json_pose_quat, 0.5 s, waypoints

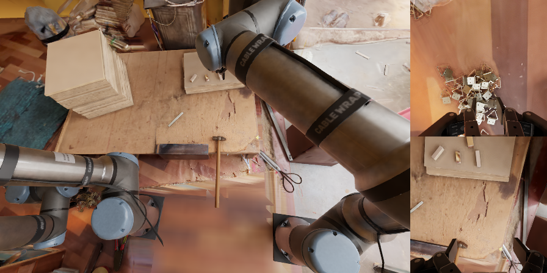R 541 -19 252, 0 0 -100, 32 -95 0, 87. L 33 655 -89, 0 0 -100, 94 -33 0, 35. Camera 81 -4 767, 36 11 -93, 13 -99 -7
{"right": {"position": [0.541, -0.019, 0.252], "rotation": [0.001, 0.987, 0.163, -0.001], "gripper": 0.087}, "left": {"position": [0.033, 0.655, -0.089], "rotation": [0.001, 0.817, 0.577, 0.002], "gripper": 0.035}}

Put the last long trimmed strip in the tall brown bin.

{"right": {"position": [0.530, 0.013, 0.230], "rotation": [0.001, 0.994, 0.108, -0.001], "gripper": 0.076}, "left": {"position": [0.035, 0.653, 0.010], "rotation": [0.002, 0.838, 0.546, 0.001], "gripper": 0.044}}
